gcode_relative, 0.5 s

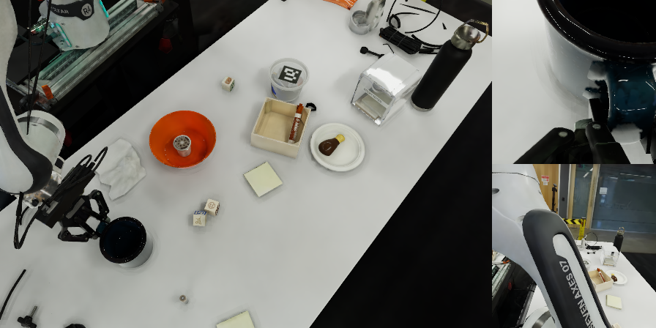R 469 -416 39, 61 8 -79, 12 -99 0, 25. Camera 886 -445 903, -26 38 -89, 82 57 1

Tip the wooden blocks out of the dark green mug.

G91 G1 X-0.4 Y-0.1 Z0.1 A0.0 B-0.2 C0.1 S0.3
